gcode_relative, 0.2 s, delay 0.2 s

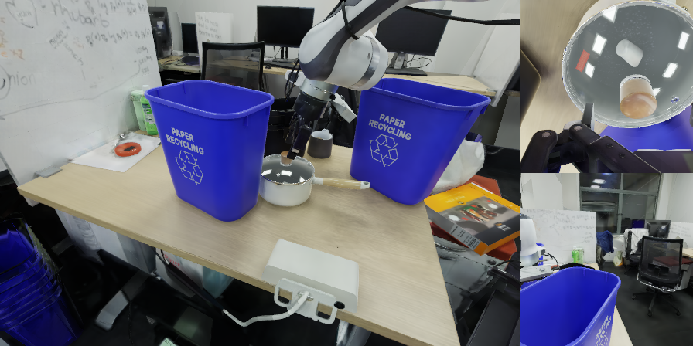R 703 38 144, 20 20 -96, -77 64 -3, 88. Camera 266 505 469, 65 -54 -54, -62 -78 3

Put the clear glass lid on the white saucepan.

G91 G1 X-3.8 Y-3.9 Z19.7 A0.0 B0.0 C0.0 S88.6
